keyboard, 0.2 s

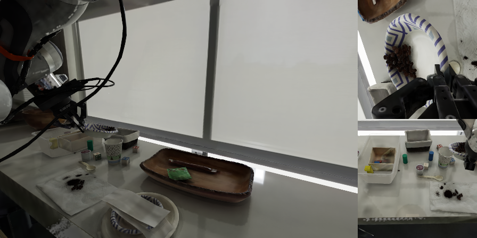R -371 198 658, 38 86 35, -62 51 -59, 10. Camera 421, 1 22 97, 100 -2 0

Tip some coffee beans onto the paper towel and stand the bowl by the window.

> d19 f5 w17 i1 q3 l1 x1
